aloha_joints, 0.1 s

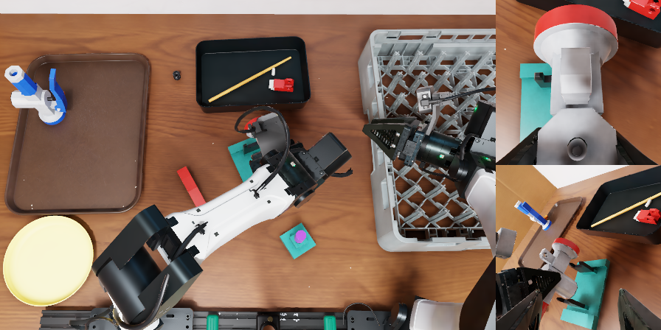R joints -16 88 48 -10 -71 -2, 354 -189 194, 47 85 -25, 53 -50 -69, 48. L joints -52 107 76 -43 -35 -69, 330 -2 119, 61 18 -78, 37 -93 8, 37. Camera 29 38 898, 34 1 -94, 1 -100 0
[-0.905, 1.872, 1.333, -0.742, -0.606, -1.212, 0.40, -0.274, 1.541, 0.843, -0.171, -1.233, -0.039, 0.53]

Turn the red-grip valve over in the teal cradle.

[-0.907, 1.924, 1.296, -0.714, -0.734, -1.228, 0.00, -0.274, 1.541, 0.843, -0.172, -1.233, -0.039, 0.53]
